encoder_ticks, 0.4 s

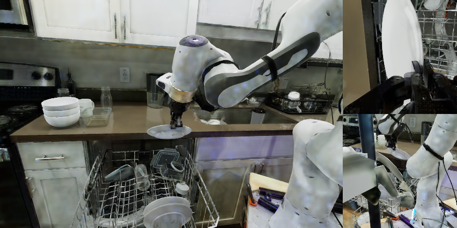R joints 13 -22 -4 -145 -36 132 -3, 473 -7 129, 29 -38 -88, -51 71 -48, 6. Camera 224 551 390, 40 -86 -33, -90 -44 6
2192,1797,2006,393,1633,3548,2012,6

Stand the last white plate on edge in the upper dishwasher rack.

2258,1871,1897,475,1910,3486,1786,0
